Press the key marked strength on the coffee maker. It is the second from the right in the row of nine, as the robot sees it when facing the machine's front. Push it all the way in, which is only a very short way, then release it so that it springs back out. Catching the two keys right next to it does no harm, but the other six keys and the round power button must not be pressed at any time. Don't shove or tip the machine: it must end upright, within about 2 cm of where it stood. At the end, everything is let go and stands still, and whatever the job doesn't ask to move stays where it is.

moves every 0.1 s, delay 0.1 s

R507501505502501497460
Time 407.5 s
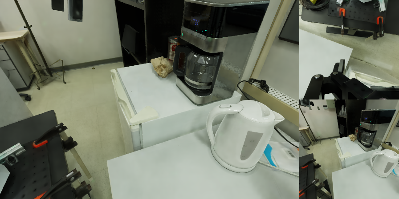C538 R464515327472595487436491577088e380435278

R514502511503502493460
R528504521506505487460
R538506529508507482460
R544508534510509480460
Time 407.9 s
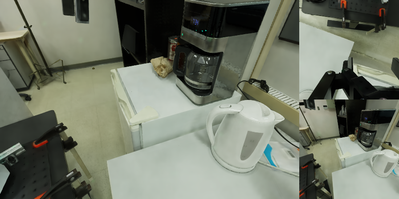C538 R469515331479597491437493577060e380435278

R546508536511509479460
R546508536511510478460
R546508536511510478466
R546508535511510478476
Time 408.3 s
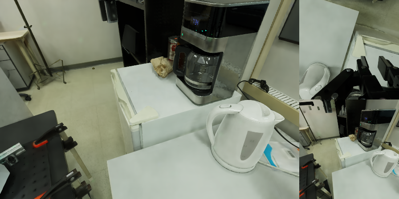C538 R483517341500600502442498581020e380435279

R547508534511510478486
R548508533511510478500
R549508532510510478500
R549508531510510477500
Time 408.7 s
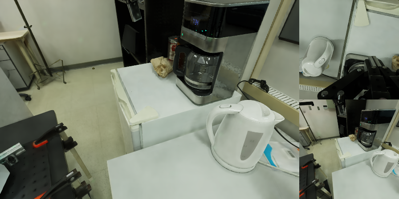C538 R497519352523596514449500586000e382435281

R550508532509510477500
R550508532510509477500
R549508533510509478500
R550508534511509478500
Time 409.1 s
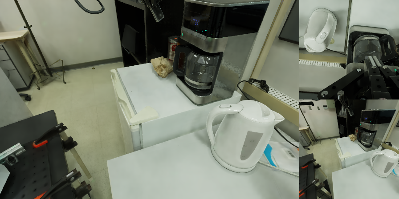C538 R512521362547586520457503590000e388434288

R546507532510508480500
R536506526509506486500
R532502524509505489500
R531497522509504490500
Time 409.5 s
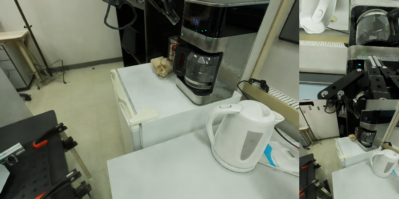C538 R523524369564574521464504593000e397434296

R524495518507503492500
R518495513505502496500
R512494509504501498500
R507494507503501499500
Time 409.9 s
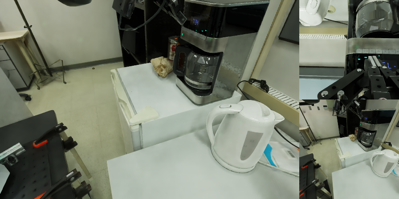C538 R528525373569568523467501595000e404435297

R505494505
R504495503
R504496502
R503498501
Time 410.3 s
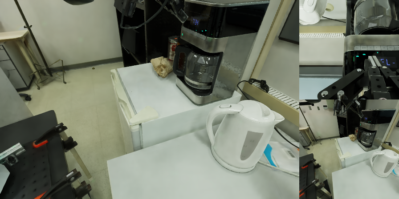C538 R529524374570567524468500595000e405435298

hold
hold
hold
hold
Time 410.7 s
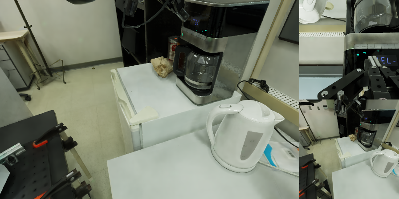C538 R530523374570567524468500595000e406435298

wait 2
R505513501500499500500
R510525502500498500500
R517536504
R523542506501498501500
